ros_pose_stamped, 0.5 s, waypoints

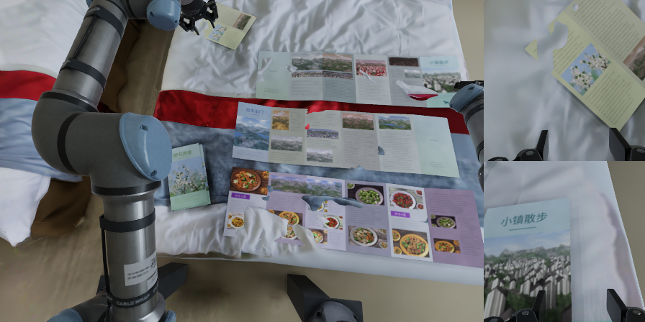R 805 -795 29, 62 5 -79, 0 -100 -6, 60. L 940 155 115, 27 -12 -95, 31 -93 21, 60. Camera 256 -61 738, 29 6 -96, 8 -100 -4
right_pose: {position: {x: 0.8048, y: -0.7947, z: 0.0288}, orientation: {x: -0.945, y: 0.010, z: -0.326, w: 0.029}}
right_gripper: {position: 0.0601}
left_pose: {position: {x: 0.9402, y: 0.1551, z: 0.1148}, orientation: {x: 0.974, y: 0.168, z: 0.125, w: 0.085}}
left_gripper: {position: 0.0603}

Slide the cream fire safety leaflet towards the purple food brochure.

right_pose: {position: {x: 0.8068, y: -0.7873, z: 0.0427}, orientation: {x: -0.945, y: 0.009, z: -0.327, w: 0.027}}
right_gripper: {position: 0.0599}
left_pose: {position: {x: 0.9423, y: 0.1576, z: 0.1138}, orientation: {x: 0.975, y: 0.162, z: 0.130, w: 0.083}}
left_gripper: {position: 0.0596}
